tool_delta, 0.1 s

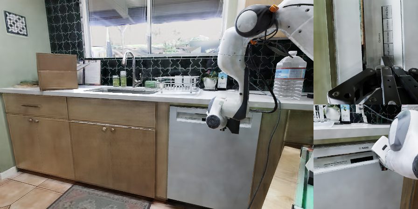R 463 324 1019, 55 24 80, -12 97 -21, 0. Camera 181, 0 21 98, 100 -1 0

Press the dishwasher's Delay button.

R506510504496501503500
